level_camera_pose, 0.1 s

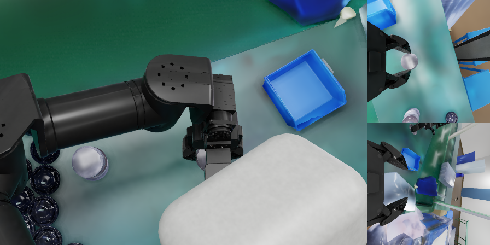R 443 875 269, -51 60 62, 77 -1 64, 92. L 55 1038 100, 0 97 -25, -100 0 -2, 57. Camera 1091, 0 99 16, 100 0 0
R611719317449560562577499564092 L514760275500597475400500498057

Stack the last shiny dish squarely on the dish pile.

L511759276500597476400499499047
